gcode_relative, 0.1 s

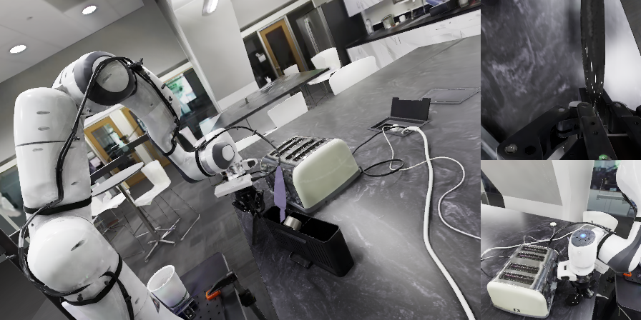R 377 308 38, -7 -13 -99, -86 52 0, 14. Camera 304 -536 522, 14 94 -30, 84 -27 -47

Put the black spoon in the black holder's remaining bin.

G91 G1 X3.5 Y-7.0 Z22.0 A2.4 B-1.3 C-0.7 S0.3
